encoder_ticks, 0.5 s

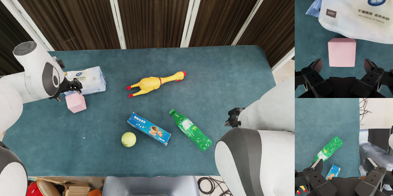R joints -1 -41 -1 -153 0 113 45, 335 -259 306, 1 1 -100, -100 2 -1, 85. L joints -2 19 14 -121 -7 138 -52, 567 367 121, 0 0 -100, 40 -92 0, 85. Camera 208 -25 866, 43 4 -90, 3 -100 -3
2039,1585,2039,309,2046,3335,2559,85,2023,2262,2209,676,1971,3622,1456,85

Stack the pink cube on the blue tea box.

2039,1585,2039,309,2046,3335,2559,85,2037,2322,2197,693,1948,3664,1479,85
